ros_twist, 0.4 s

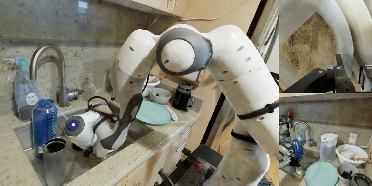R 565 173 41, 35 -49 -80, -46 66 -60, 19. Camera 39 533 652, 58 -71 -40, -71 -68 17

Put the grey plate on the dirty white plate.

twist: {linear: {x: 0.000, y: 0.001, z: 0.083}, angular: {x: 0.08, y: 0.07, z: 0.01}}
gripper: {position: 0.038}
